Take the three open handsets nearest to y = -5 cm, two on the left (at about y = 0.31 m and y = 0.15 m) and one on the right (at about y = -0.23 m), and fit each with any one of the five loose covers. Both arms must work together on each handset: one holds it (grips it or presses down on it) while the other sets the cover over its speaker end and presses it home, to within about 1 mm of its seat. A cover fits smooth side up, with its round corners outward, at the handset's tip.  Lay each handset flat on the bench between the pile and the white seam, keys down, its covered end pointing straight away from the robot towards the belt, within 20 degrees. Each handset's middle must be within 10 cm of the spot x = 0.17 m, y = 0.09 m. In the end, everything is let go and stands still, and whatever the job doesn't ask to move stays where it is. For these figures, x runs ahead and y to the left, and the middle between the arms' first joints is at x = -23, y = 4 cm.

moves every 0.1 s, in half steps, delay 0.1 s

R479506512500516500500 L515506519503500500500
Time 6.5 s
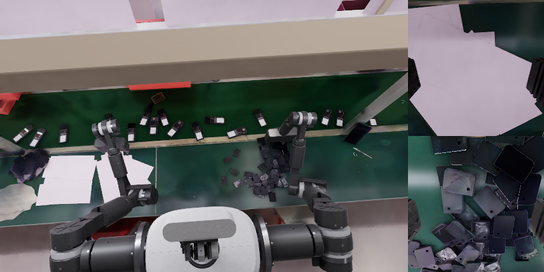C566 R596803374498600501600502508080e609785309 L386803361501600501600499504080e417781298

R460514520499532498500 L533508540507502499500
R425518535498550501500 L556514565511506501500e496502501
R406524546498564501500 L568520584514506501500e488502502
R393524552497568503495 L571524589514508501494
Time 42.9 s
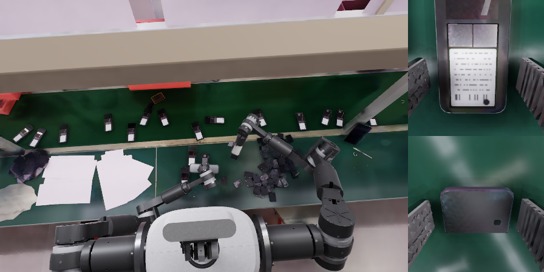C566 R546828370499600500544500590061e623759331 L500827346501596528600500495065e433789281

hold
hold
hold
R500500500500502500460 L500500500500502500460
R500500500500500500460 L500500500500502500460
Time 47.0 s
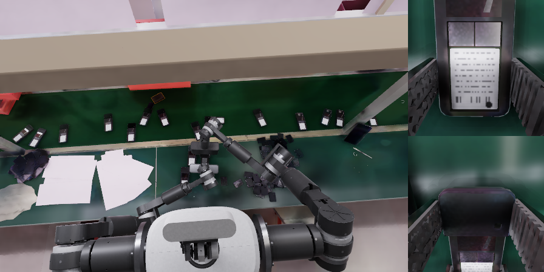C566 R501826364499600501600501496047e576766325 L500828346501596528600501495049e433789280

R500508500
R500508500
R500506500
hold
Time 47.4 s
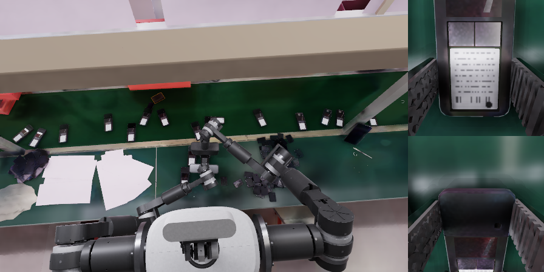C566 R501827364499600500600501496047e576767325 L500828346501596528600501495049e433789280

R500502500
R500504500
R500504500
R500500500
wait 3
R500502500500500500514 L500498500500500500514
R500502500500500500510 L500498500500500500509
R500500500500500500506 L500500500500500500505
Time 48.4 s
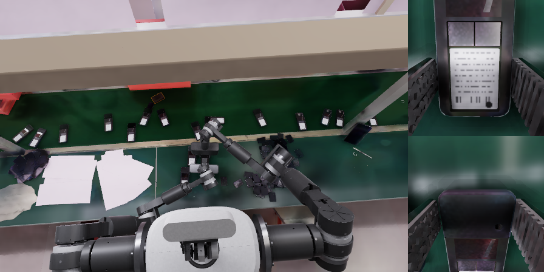C566 R501828364499600500600501496055e576767325 L500828346501596528600501495056e433789280

hold
hold
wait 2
R500472500 L500476500
R501446502 L500452500
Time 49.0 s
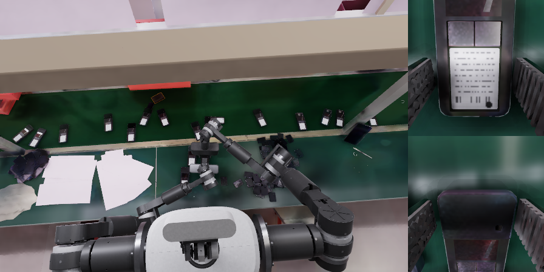C566 R501827364500600500600500496058e577767325 L500828346500596527600501495057e433789280

R546442512 L465446498
R589446517 L429448496
R618466524 L399468497
R624478525 L386484500
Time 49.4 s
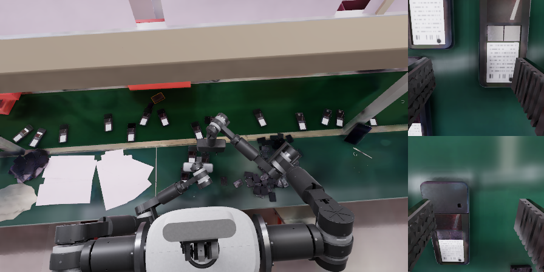C566 R512816366499600501600501497058e585766328 L490818344501596527600501495057e429790280

R602486520 L380494511
R575492516e553512492 L380494521
R536496506e521510491 L384496528
R510502500 L390496533e437510495
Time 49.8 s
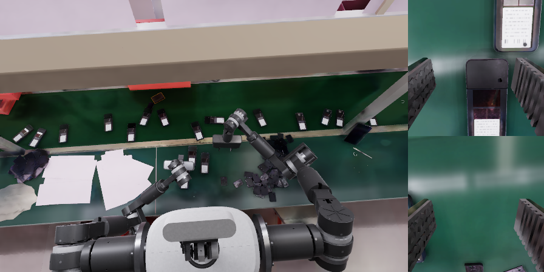C566 R529813369499600501600501496058e600767328 L467816347501596527600500494057e414794280

L415496526e457506494
L441498517
L471500508
L490500503
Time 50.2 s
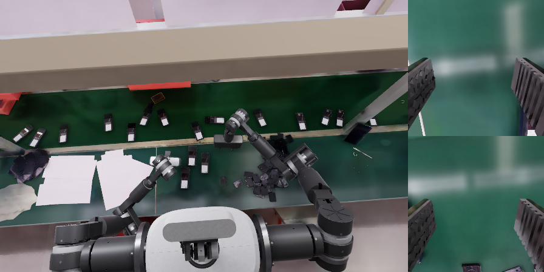C566 R530813369499600501600501496058e601768328 L451815351501596527600501495057e405795279

hold
hold
hold
hold
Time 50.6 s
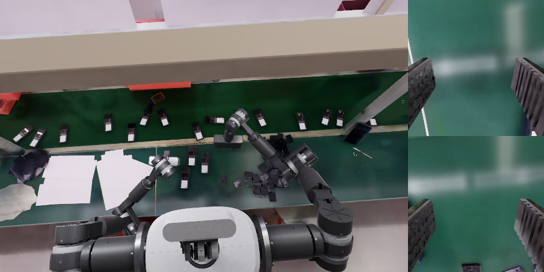C566 R530813369499600501600501496058e601768328 L451815352501596527600501495057e404795279

hold
hold
hold
hold
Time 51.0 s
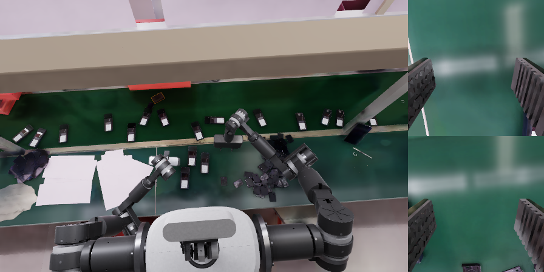C566 R530813369499600501600501496058e601768328 L451815352501596527600501495057e404795279

hold
hold
hold
hold
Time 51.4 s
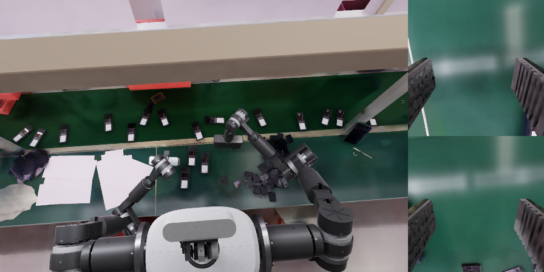C566 R530813369499600501600501496058e601768328 L451815352501596527600501495057e404795279

done
